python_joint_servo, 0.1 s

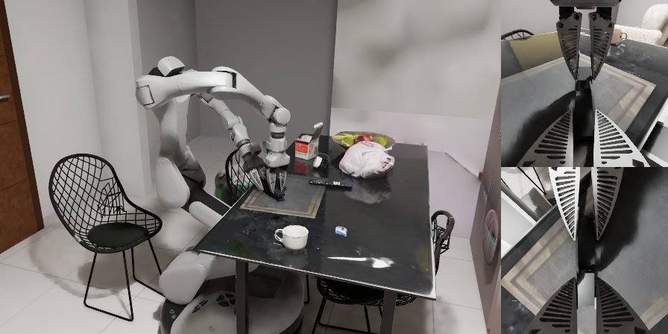R joints 21 -4 -123 -89 34 -23 56, 446 73 50, 0 1 -100, 66 75 1, 32. L joints 141 68 -13 -137 -46 16 -1, 376 137 21, 61 -54 -58, -66 -75 0, 35. Camera 962 -1668 813, -32 88 -34, 94 34 0
right.servo_j([0.374, -0.061, -2.143, -1.551, 0.593, -0.397, 0.981])
right.gripper.move(0.032)
left.servo_j([2.459, 1.183, -0.232, -2.390, -0.805, 0.285, -0.013])
left.gripper.move(0.035)

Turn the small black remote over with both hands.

right.servo_j([0.374, -0.031, -2.147, -1.545, 0.587, -0.419, 0.983])
right.gripper.move(0.029)
left.servo_j([2.460, 1.184, -0.233, -2.390, -0.806, 0.285, -0.013])
left.gripper.move(0.028)
